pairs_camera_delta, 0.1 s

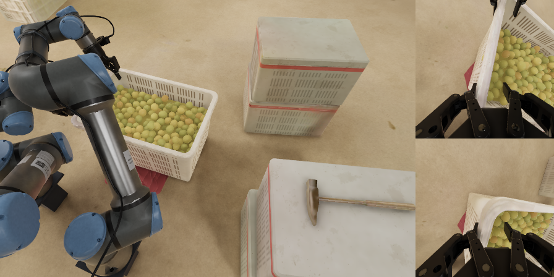R -435 -274 1156, 38 69 62, 92 -18 -36, 57. L -507 -104 1029, 38 20 90, 92 -18 -35, 57. Camera 1073, 0 -57 -82

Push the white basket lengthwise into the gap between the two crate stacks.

R: position x=+6 y=-1 z=-1 rotation rx=+0.0 ry=+0.5 rz=-0.2 grip=-1 | L: position x=+3 y=+1 z=+0 rotation rx=+0.0 ry=+0.8 rz=-0.1 grip=-1
